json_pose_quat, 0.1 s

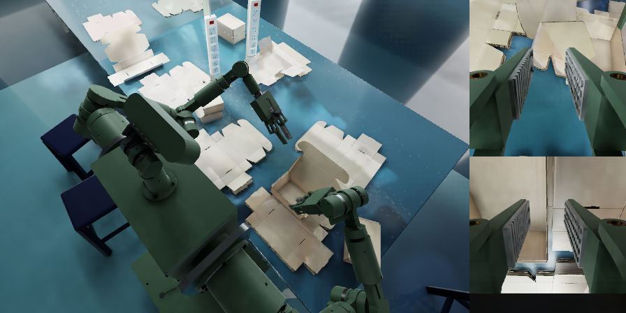R 386 -177 105, 0 38 -93, -100 1 0, 31. L 546 32 193, 4 -79 -61, -98 -14 11, 28. Camera -30 -261 1033, 36 38 -85, 73 -68 0
{"right": {"position": [0.386, -0.177, 0.105], "rotation": [0.137, -0.691, 0.697, 0.135], "gripper": 0.031}, "left": {"position": [0.546, 0.032, 0.193], "rotation": [0.326, 0.693, -0.570, 0.298], "gripper": 0.028}}

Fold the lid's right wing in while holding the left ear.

{"right": {"position": [0.385, -0.177, 0.105], "gripper": 0.032}, "left": {"position": [0.559, 0.029, 0.213], "rotation": [0.375, 0.752, -0.485, 0.245], "gripper": 0.048}}
